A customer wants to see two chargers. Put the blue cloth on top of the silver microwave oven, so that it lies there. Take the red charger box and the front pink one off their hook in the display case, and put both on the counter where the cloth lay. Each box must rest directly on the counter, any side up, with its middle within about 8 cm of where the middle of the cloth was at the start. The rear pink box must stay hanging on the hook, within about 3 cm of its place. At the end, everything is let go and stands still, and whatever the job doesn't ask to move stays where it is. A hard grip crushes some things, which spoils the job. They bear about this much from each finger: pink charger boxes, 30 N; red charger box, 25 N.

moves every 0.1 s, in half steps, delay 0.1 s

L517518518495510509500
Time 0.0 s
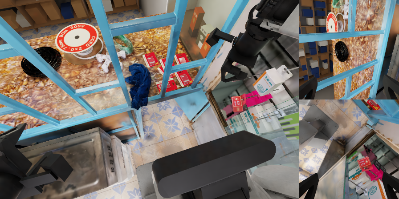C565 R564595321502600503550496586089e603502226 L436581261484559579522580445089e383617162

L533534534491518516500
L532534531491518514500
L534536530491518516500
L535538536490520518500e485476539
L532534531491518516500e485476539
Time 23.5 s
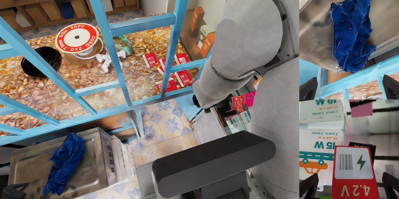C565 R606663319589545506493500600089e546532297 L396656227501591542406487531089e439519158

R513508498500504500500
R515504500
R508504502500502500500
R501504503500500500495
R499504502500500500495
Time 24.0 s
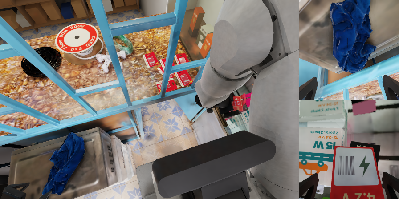C565 R609663319590544504495500600087e546533299 L396656227501591542406487531089e439519158

R500502500500500500492
R500502500500500500492
R499502502500500500492
R500500500500500500492
R498500499500500500492
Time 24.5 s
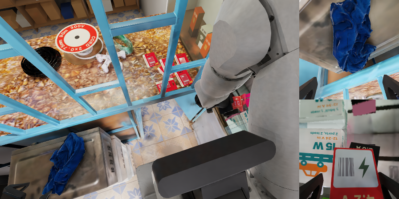C565 R609664319590544504495500600072e546533299 L396656227501591542406487531089e439519158

R500500500500500500492
R500500500500502500492
R500500500500500500492
R500500500500500500492
R501500498500500500492
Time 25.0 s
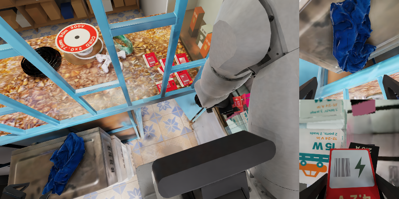C565 R609664319590544504495500600056e546534299 L396656227501591542406487531089e439519158

R500500500500500500492
R500500500500500500492
R501500498500500500492
R500500500500500500492
R500500500500500500495
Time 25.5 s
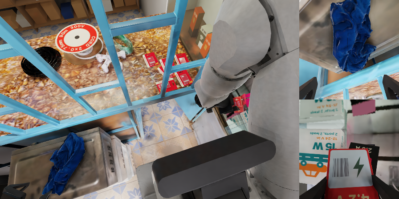C565 R609664319590544504496500600050e546534299 L396656227501591542406487531089e439519158

R500500500500500500495
R500500500500500500506
hold
hold
hold
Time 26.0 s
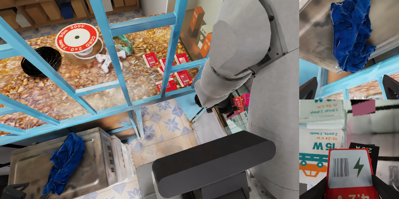C565 R609664319590544504496500600050e546533299 L396656227501591542406487531089e439519158

R494498498499496502500
R489498496499492504500
R485494495498488506500
R483490494500486506500
R482486496500484506500
R482484496500486506500
